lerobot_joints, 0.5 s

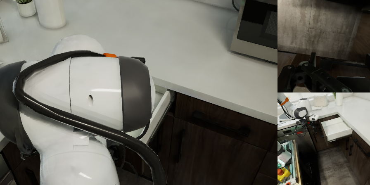R joints 9 2 12 -158 0 162 22, 368 149 -31, 2 2 -100, 2 100 2, 84. Camera -196 -143 914, 67 19 -72, 28 -96 0
{"j1.pos": 8.9, "j2.pos": 1.5, "j3.pos": 12.4, "j4.pos": -158.3, "j5.pos": 0.0, "j6.pos": 162.4, "j7.pos": 22.0, "grip.pos": 100}

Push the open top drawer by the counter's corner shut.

{"j1.pos": 24.5, "j2.pos": 21.1, "j3.pos": -0.9, "j4.pos": -151.0, "j5.pos": -18.7, "j6.pos": 175.4, "j7.pos": 50.0, "grip.pos": 100}
